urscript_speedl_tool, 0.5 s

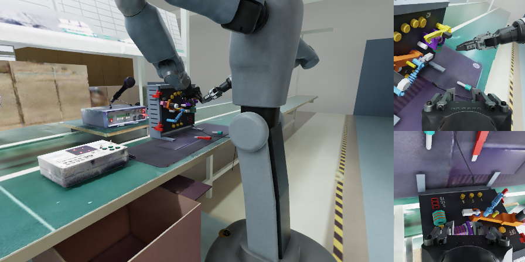R 35 118 1182, -82 56 13, -33 -28 -90, 37. L 7 111 1007, 35 54 77, 93 -33 -19, 35. Camera 309, 0 24 97, 100 0 0

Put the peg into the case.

speedl(in_tool([0.003, -0.033, 0.021, -0.23, 0.68, -0.01]), a=5) # right
rq_move(164) # right
speedl(in_tool([-0.060, 0.012, 0.030, -0.15, 0.22, -0.64]), a=5) # left
rq_move(180) # left
